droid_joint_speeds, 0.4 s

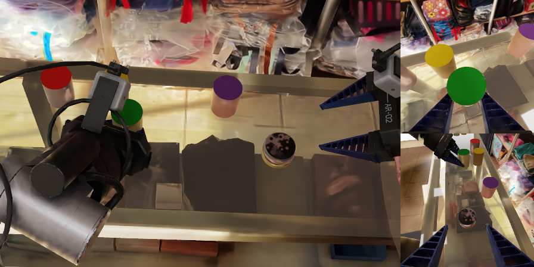R joints -46 -66 32 -117 -101 55 -123, 368 -44 106, 15 80 -58, 98 -18 0, 66. L joints 3 48 3 -136 41 60 77, 409 237 34, 74 -29 -61, -36 -93 0, 41. Camera -1 203 738, 49 -9 -87, -5 -100 8

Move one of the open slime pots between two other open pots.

[0.00, 0.00, 0.00, 0.00, 0.00, 0.00, 0.00, 0.36, -0.69, -0.48, -0.56, 0.28, -0.79, 0.46, -0.40, 1.00]
